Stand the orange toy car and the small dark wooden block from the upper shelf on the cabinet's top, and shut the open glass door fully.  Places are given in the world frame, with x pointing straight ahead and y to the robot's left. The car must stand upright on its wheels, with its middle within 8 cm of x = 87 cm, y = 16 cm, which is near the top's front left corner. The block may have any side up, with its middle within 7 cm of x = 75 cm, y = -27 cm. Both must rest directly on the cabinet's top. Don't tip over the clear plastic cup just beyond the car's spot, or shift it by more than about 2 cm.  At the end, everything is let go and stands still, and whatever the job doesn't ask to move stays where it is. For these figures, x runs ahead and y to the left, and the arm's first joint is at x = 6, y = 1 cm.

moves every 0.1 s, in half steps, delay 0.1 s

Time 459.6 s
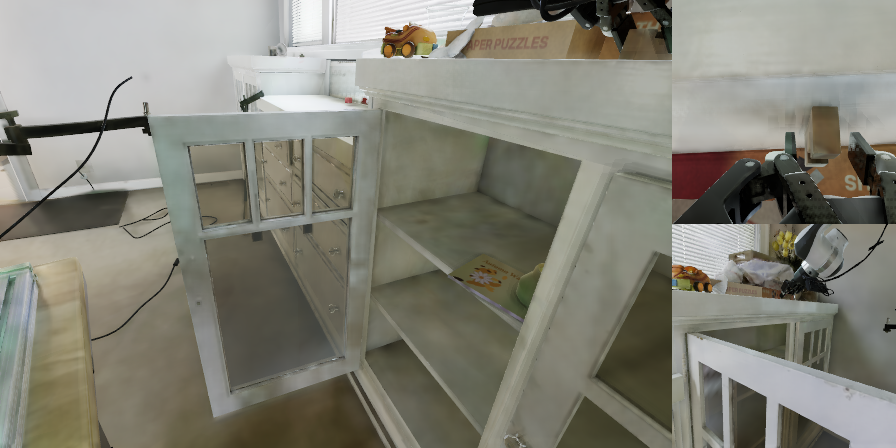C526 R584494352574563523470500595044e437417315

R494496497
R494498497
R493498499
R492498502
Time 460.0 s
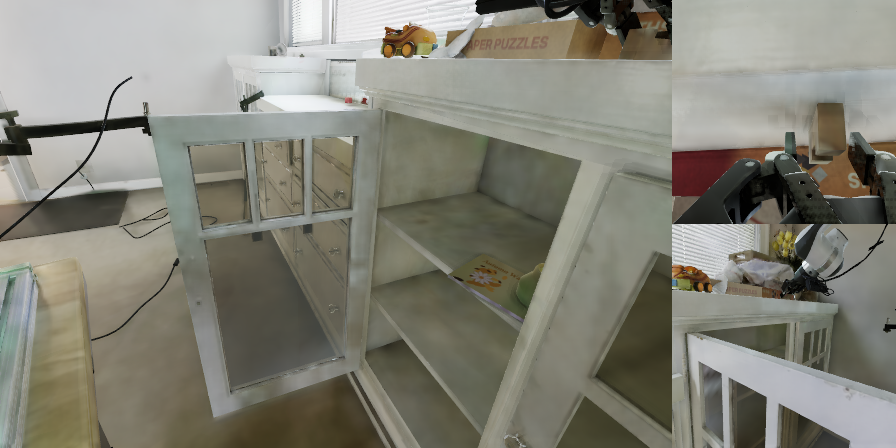C526 R585494351574563523470501595044e437417315

R491500505
R490500503
R492502502
R493504499
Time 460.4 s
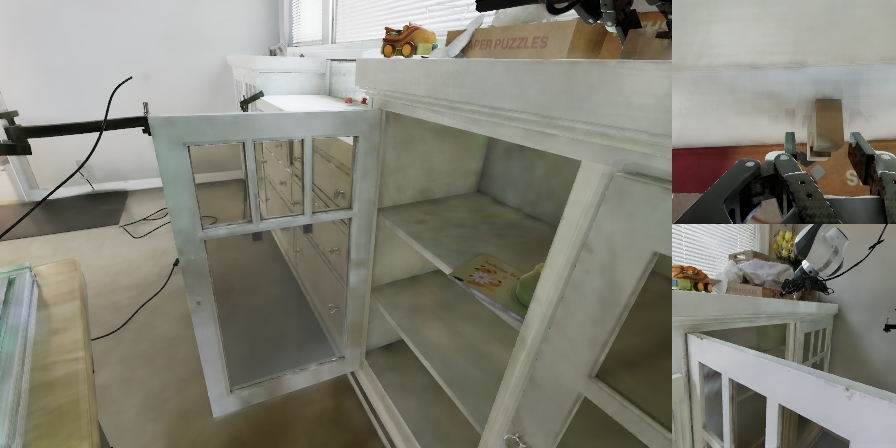C526 R584493351574563523469501595044e437416315

R495504498
R496502500
hold
hold
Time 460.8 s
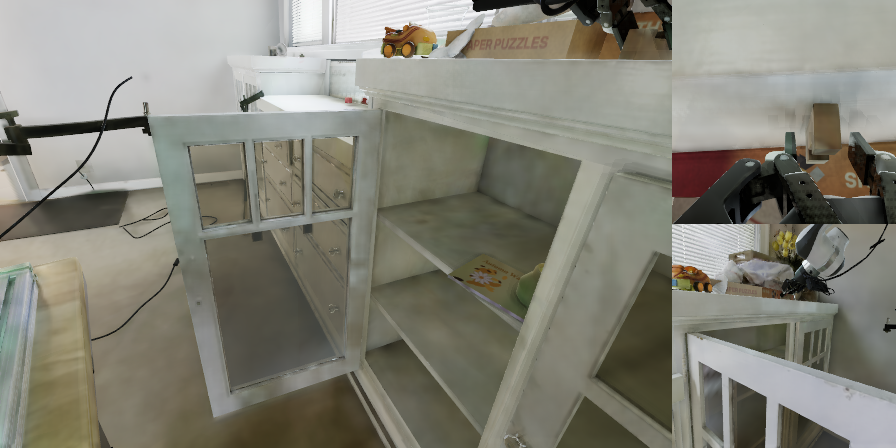C526 R583494351574563523470500595044e436416315

hold
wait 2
R488484495
R475468491
R460452490
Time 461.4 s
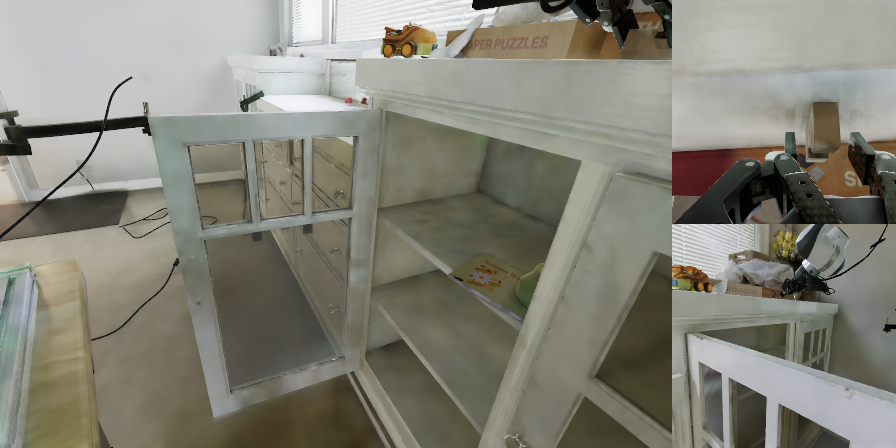C526 R583492351574563523470501595044e434415314

R449444489
R444454494
R444466501504496503500
R445478512502496504500
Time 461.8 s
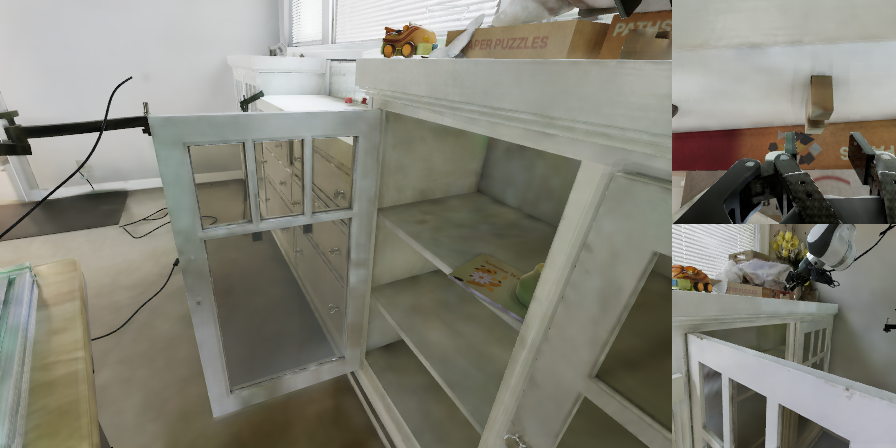C526 R578485349574563522470501595044e429412310

R449482519501494502500
R443490533499492503500
R436496546500488504500
R416500568497484506493
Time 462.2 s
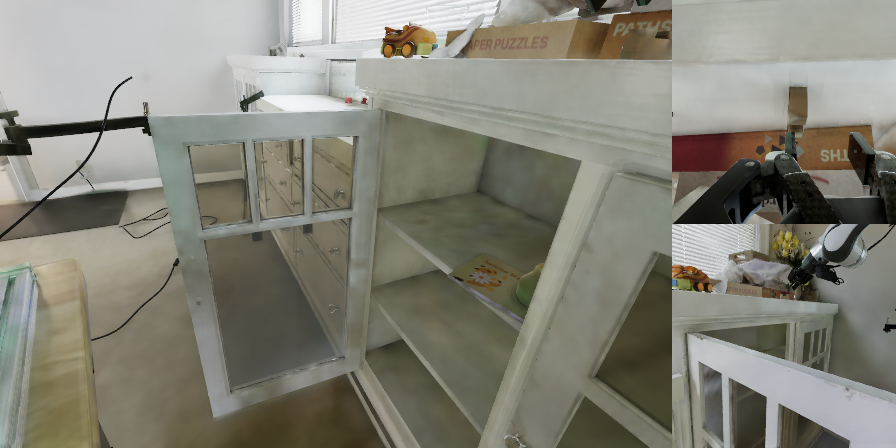C526 R569485352571566524467502594044e423410303

R398502585495480507493
R384504600493478508492
R376504602493476508500
R375504600491476509493
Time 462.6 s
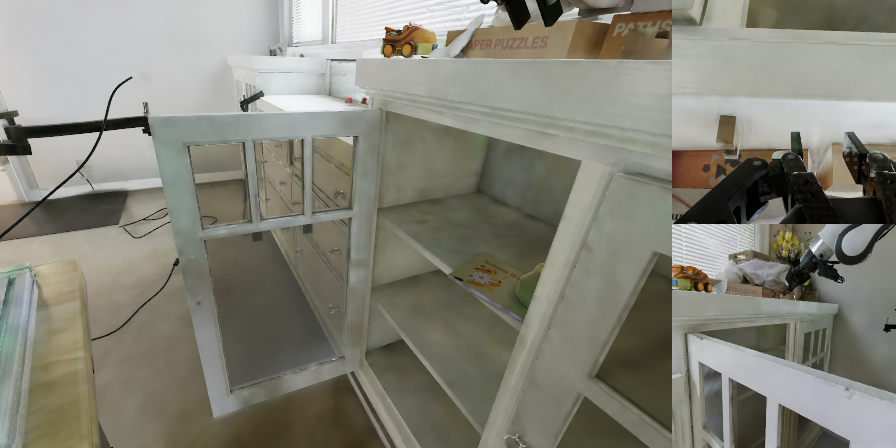C526 R552489367565571529456503590033e418408298

R374506598491476509500
R375508597490476510493
R376508599490476510500
R376510602490476510493
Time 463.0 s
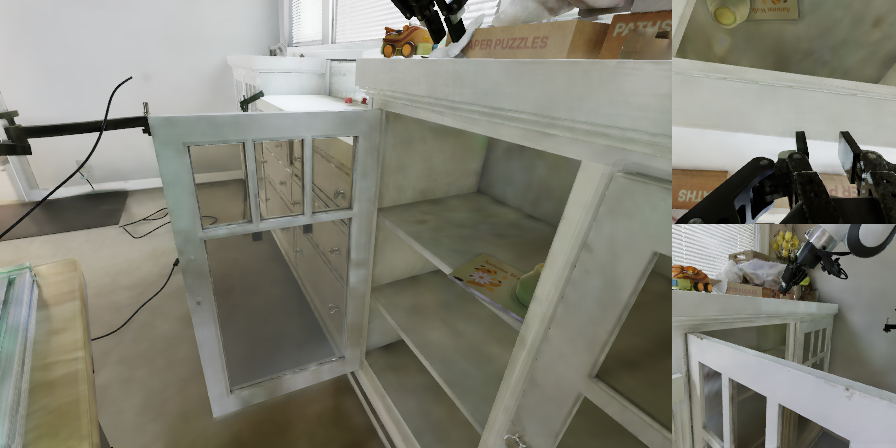C526 R532493383555576533445504583025e413407295

R375510605490476510500
R376510606491476512494
R377510608492476511500
R378510610493476513492
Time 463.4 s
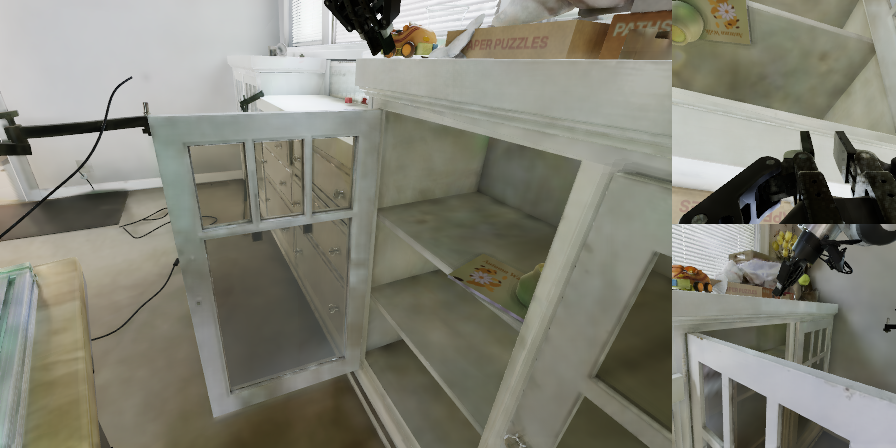C526 R514496397547581534435506576020e410407295

R376512611492476514500
R377514613492476514493
R381514617491474512500
R384514622491474512493
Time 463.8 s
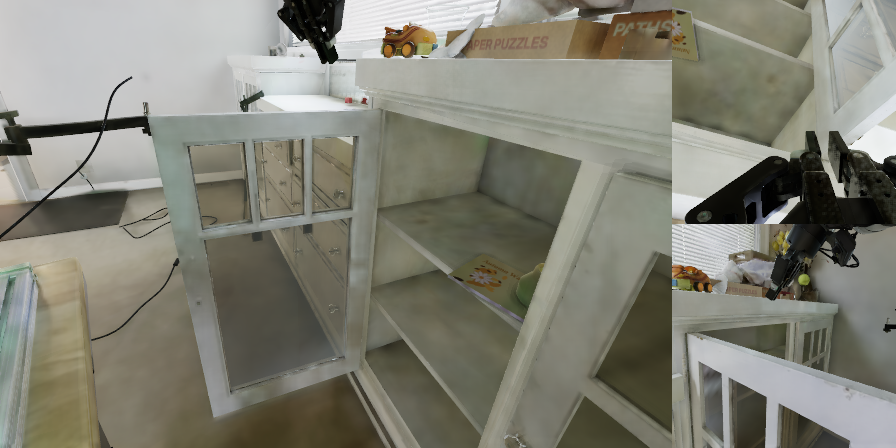C526 R490500413536586536425504566010e409407298

R387516627491472512500
R389520631491472512494
R390522633491472512500
R405538622490474510494
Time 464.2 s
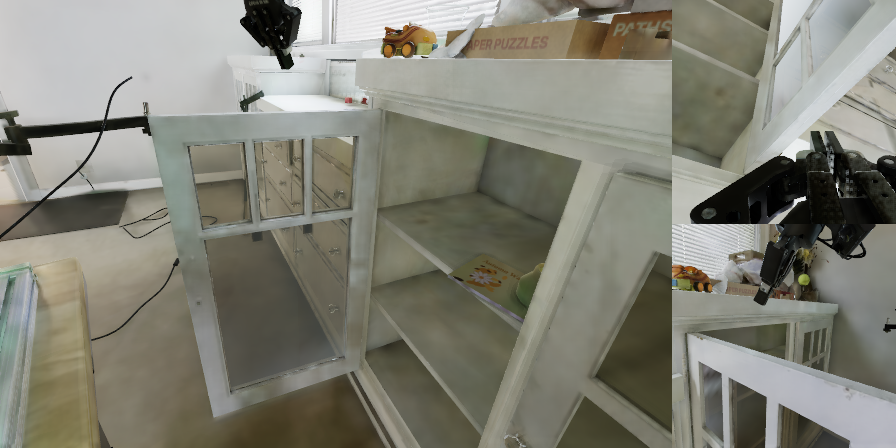C526 R470503428526590535418502557003e410407304

R418554613491476509500
R447580586495482507500
R468600567497486506500
R490604549500490504500
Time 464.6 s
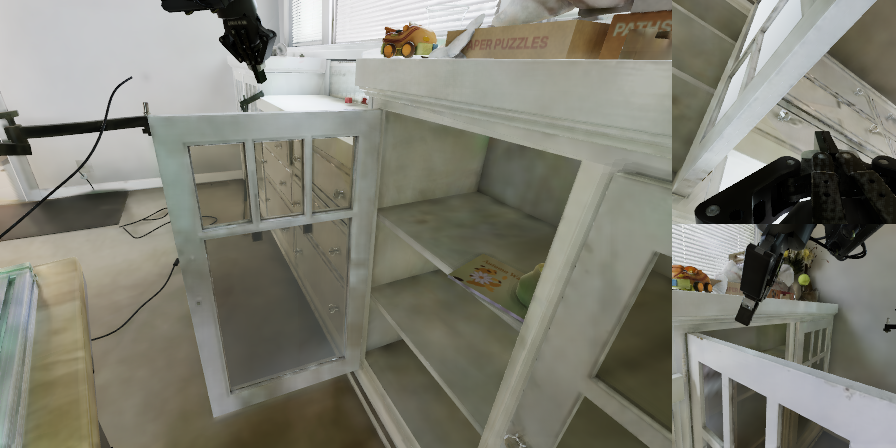C526 R459514437520593532413502550001e411409314

R501602540504494503500
R504582532505494502499
R507562526505496502499
R511534524505496502499
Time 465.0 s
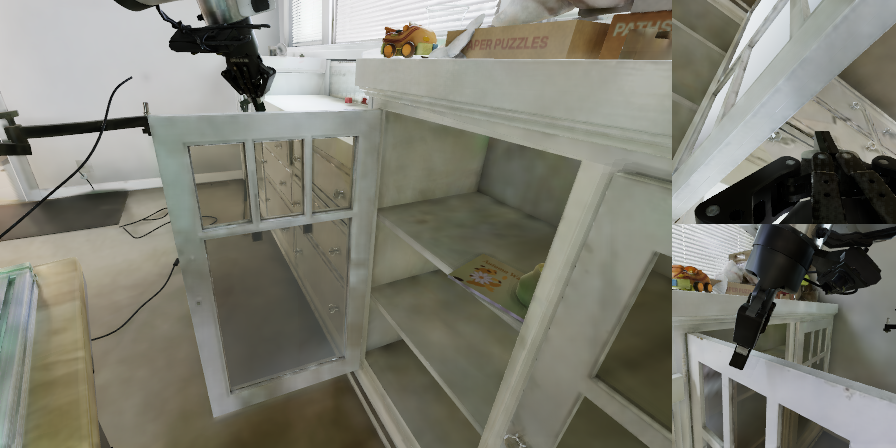C526 R458528439518593531412501548001e414411322

R511514524506498499499
R511502524506498499499
R510498522506498499499
R510498522506498499499
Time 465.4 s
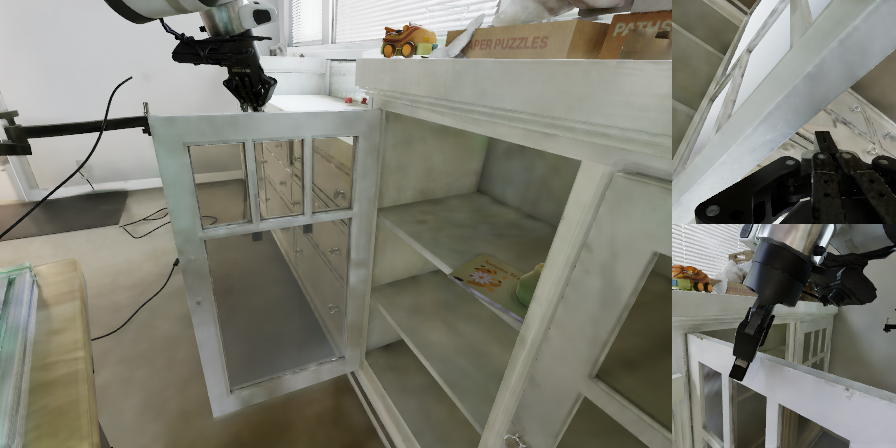C526 R458530439518593531412501548001e414412324

R508498523506496499499
R508500519
R506502515
R504502511
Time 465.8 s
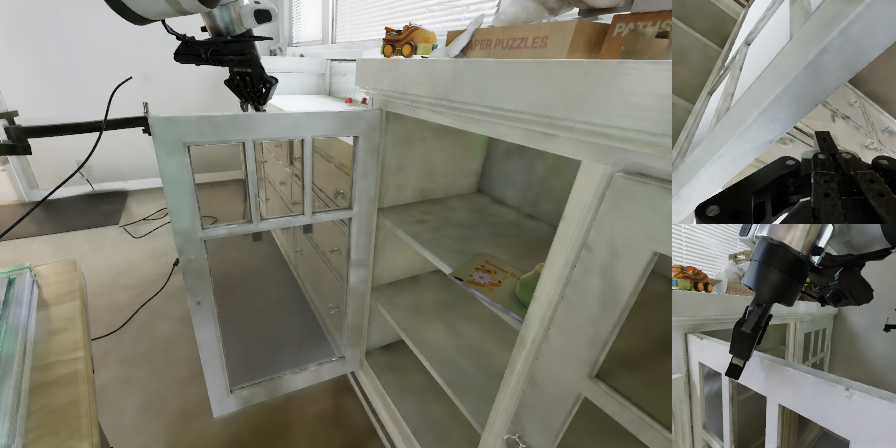C526 R459529441518593533412501547001e415412325

R500502509
R499500507
R497500504
hold
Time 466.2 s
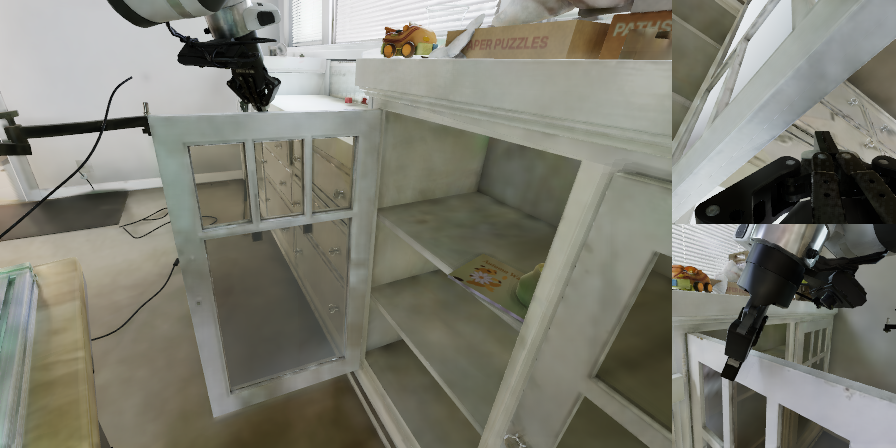C526 R459530442518592534412500547001e415413326

hold
hold
hold
R506500481
R513500466
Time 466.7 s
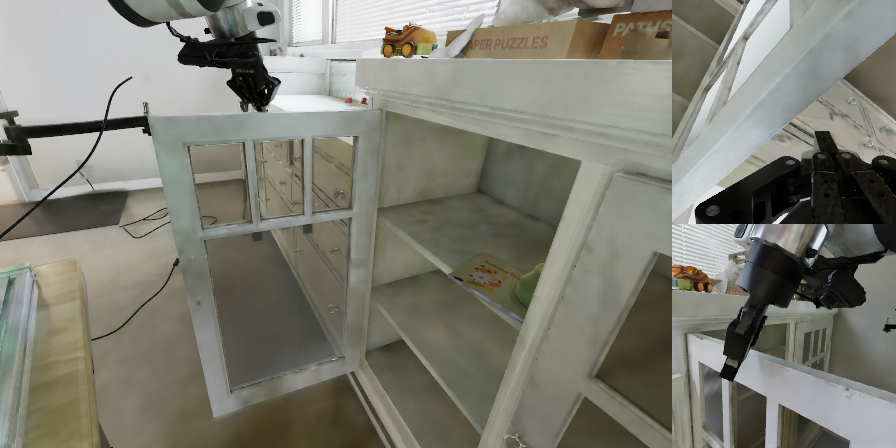C526 R459530442518592534411500547001e415413326

R517500452500502500499
R517498443
R516494432502506499499
R515490423504508500499
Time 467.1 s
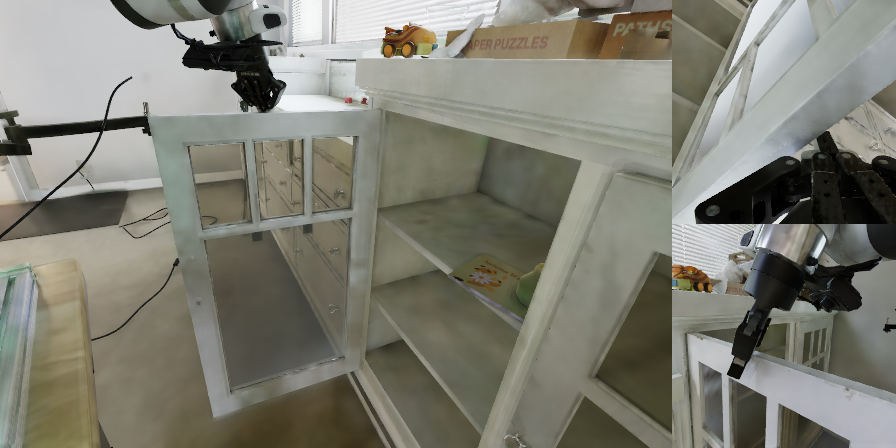C526 R463531438518593533412500547001e416412325

R525490411505510497499
R536496391505514497499
R536498394503514496499
R543498390503516496499
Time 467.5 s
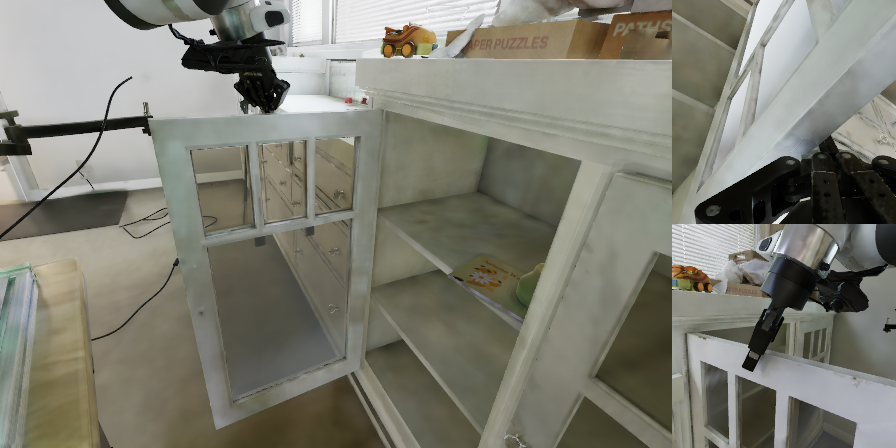C526 R467530431520591536414499551001e415411320

R545500391503518496499
R544500396505518497499
R547500402505518497499
R552498408506518499499
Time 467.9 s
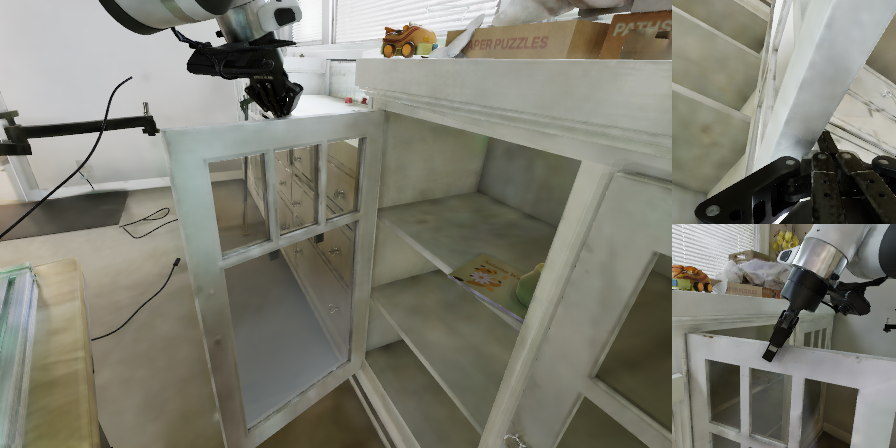C526 R476531418525590535417501556001e415409314

R554498411506516499499
R558498418505516497499
R564498422507514496499
R567498427506514494499
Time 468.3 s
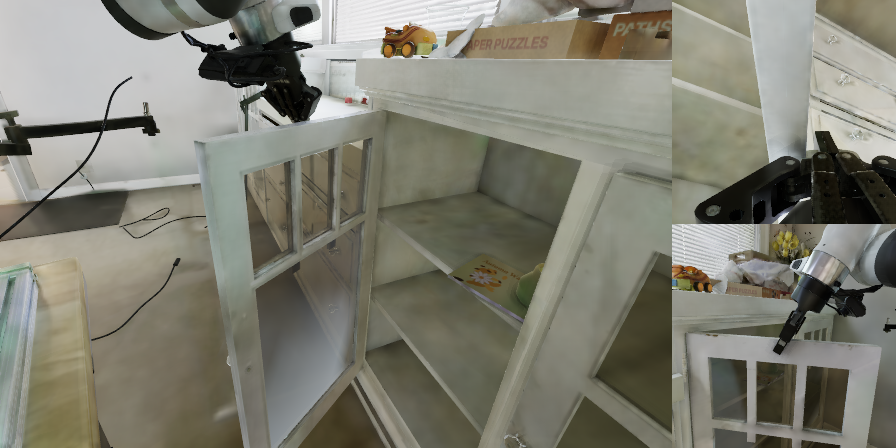C526 R486531408529589536422500563001e416409310

R574500430506514494499
R579500436508514493499
R581502444507514492499
R584506454509514491499
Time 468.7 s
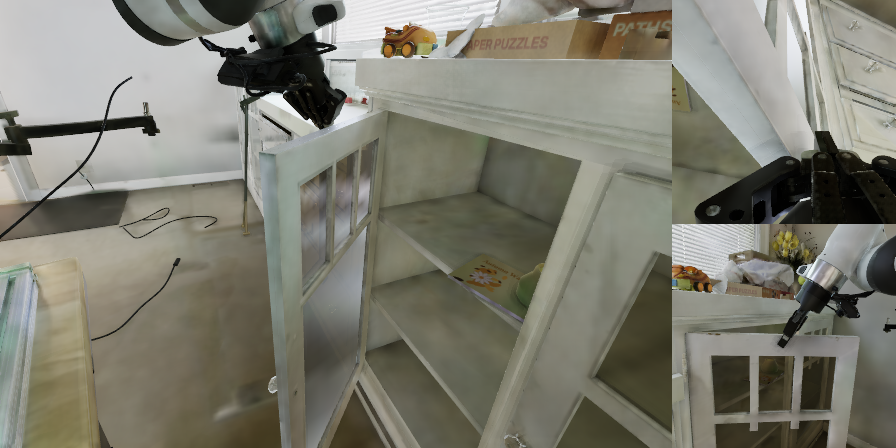C526 R499530398535586537428500569001e418409310

R589510463509516488499
R591510471511516487499
R597510481511516487499
R602510487510516485499
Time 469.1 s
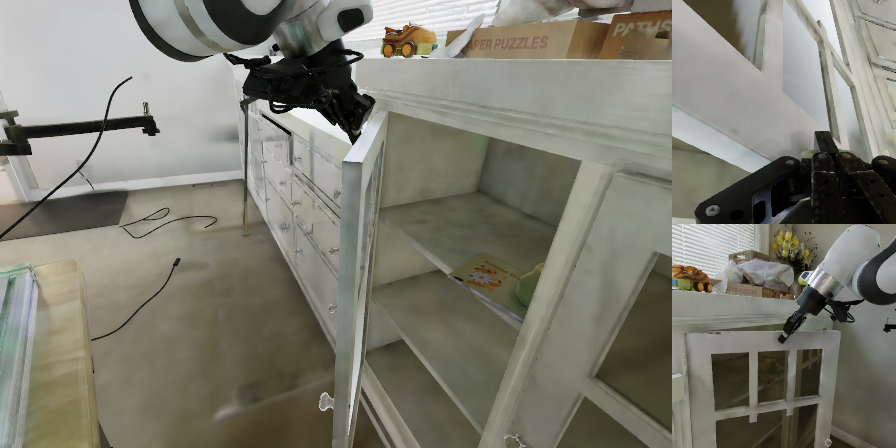C526 R510531394542582538433499574001e422410312

R595510491509516488499
R598510499509518488499
R600508505510518485499
R577506508508514489499
